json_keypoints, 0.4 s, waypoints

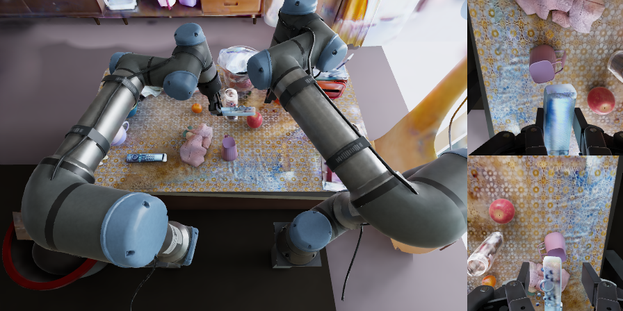R 410 -156 368, 0 13 -99, -100 1 0, 54. L 410 6 290, 0 -20 -98, 100 0 0, 29. Camera -183 -45 1019, 49 0 -87, 0 -100 0
{"right": {"points": [409.7, -171.7, 486.5, 446.7, -156.1, 367.6, 373.2, -155.7, 367.5]}, "left": {"points": [408.9, 30.4, 407.6, 434.2, 6.4, 290.2, 384.8, 6.3, 289.9]}}

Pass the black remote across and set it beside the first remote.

{"right": {"points": [409.8, -184.2, 496.4, 446.8, -168.2, 377.5, 373.0, -167.5, 377.5]}, "left": {"points": [411.0, 33.9, 403.7, 421.7, 10.4, 286.1, 401.3, 10.3, 286.0]}}
